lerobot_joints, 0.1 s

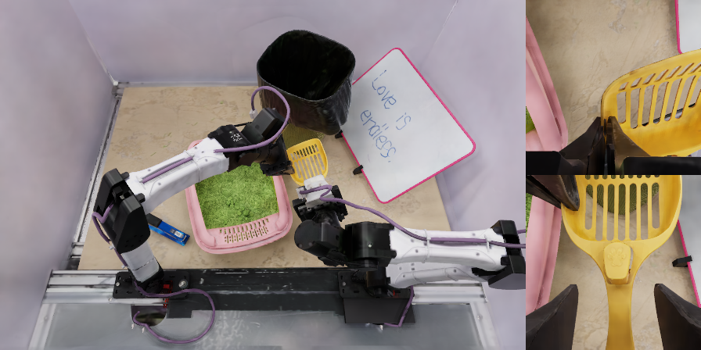R joints 84 52 41 -34 69 23, 176 -132 222, 95 14 -26, 22 -92 32, 54. L joints -52 99 89 -40 0 -60, 263 -70 201, 38 -49 -78, 4 -83 55, 3. Camera -163 1 946, 48 0 -88, 0 -100 0
{"right_j1.pos": 83.7, "right_j2.pos": 51.9, "right_j3.pos": 41.1, "right_j4.pos": -33.6, "right_j5.pos": 69.0, "right_j6.pos": 23.1, "right_grip.pos": 60, "left_j1.pos": -51.8, "left_j2.pos": 99.1, "left_j3.pos": 88.8, "left_j4.pos": -39.9, "left_j5.pos": 0.1, "left_j6.pos": -60.2, "left_grip.pos": 3}

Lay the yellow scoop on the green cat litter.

{"right_j1.pos": 81.6, "right_j2.pos": 57.0, "right_j3.pos": 47.0, "right_j4.pos": -49.2, "right_j5.pos": 64.7, "right_j6.pos": 34.3, "right_grip.pos": 60, "left_j1.pos": -51.8, "left_j2.pos": 99.1, "left_j3.pos": 88.8, "left_j4.pos": -39.9, "left_j5.pos": 0.2, "left_j6.pos": -60.2, "left_grip.pos": 0}
